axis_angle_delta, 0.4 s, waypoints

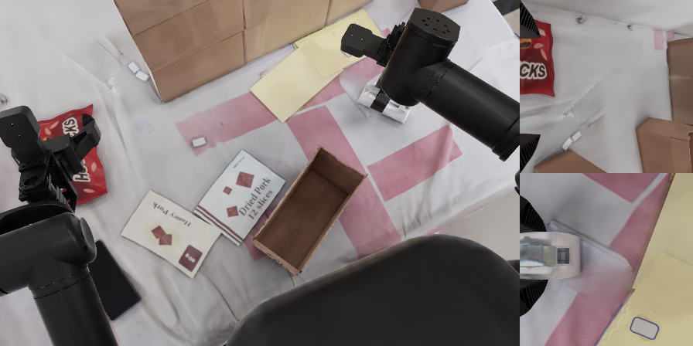R 397 -392 32, 0 0 -100, 60 -80 0, 44. L 578 237 174, 79 -11 -60, -14 -99 -1, 94. Camera 152 29 976, 21 -10 -97, -44 -90 0

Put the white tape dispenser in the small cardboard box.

right position: -1.0 3.2 9.6; rotation: 0.31 0.30 0.90 12.5; gripper: 2.5
